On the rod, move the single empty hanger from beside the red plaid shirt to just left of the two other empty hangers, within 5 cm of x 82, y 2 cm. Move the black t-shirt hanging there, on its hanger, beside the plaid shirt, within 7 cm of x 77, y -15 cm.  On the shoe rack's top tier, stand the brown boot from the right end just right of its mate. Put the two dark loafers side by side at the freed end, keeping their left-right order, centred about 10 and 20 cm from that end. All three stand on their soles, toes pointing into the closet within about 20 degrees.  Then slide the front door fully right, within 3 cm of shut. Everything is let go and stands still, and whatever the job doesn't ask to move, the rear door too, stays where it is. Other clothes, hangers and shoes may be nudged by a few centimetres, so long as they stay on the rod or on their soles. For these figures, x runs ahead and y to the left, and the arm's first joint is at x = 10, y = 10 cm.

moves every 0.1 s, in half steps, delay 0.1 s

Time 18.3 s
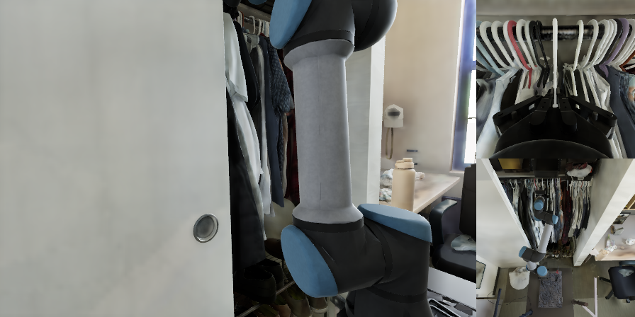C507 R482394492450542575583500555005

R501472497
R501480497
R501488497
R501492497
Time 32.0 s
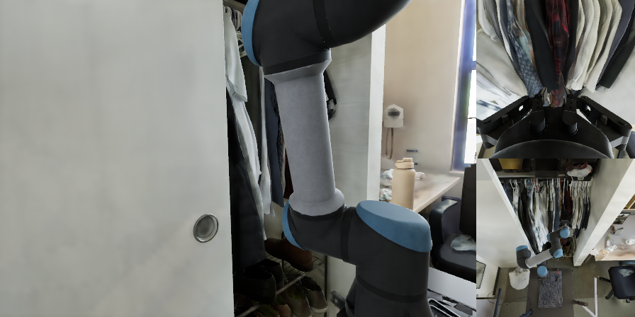C507 R571441471466570563588500548038

R560744519495502497500
R556744526
R554744531
R552744532
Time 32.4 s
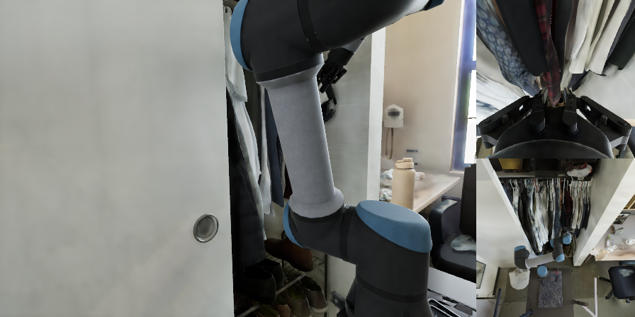C507 R578470474467572561588500548038

R552744532500504500500
R552744534
R552744534
R551744535
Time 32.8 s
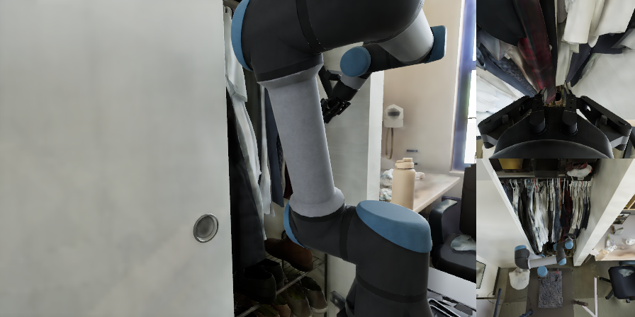C507 R584495478467572562588500547038

R551744535
R550744533
R548744533
R546744532
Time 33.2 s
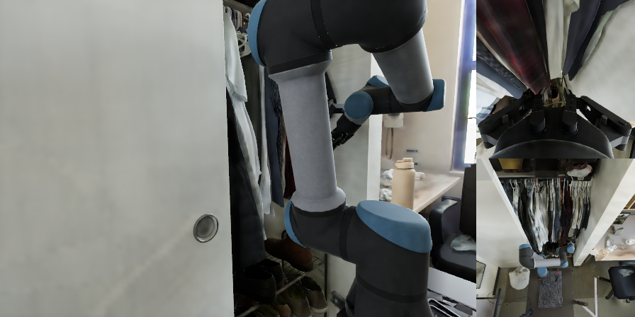C507 R591527483468572562589500546038

R538744528
R529744525501498502500
R516740518504496505500
R504738513506494506500
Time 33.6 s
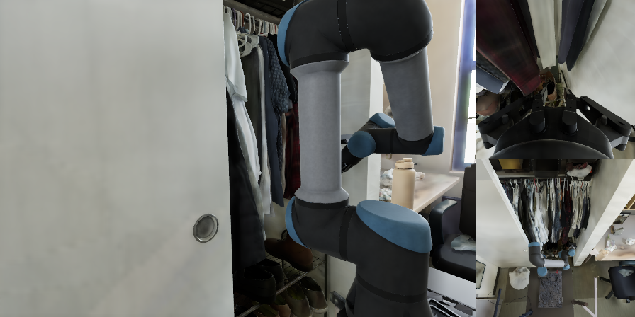C507 R596555487467571562588500547038

R492734507509490508500
R482730502511488507500
R479708498511488507500
R476688497511488507500
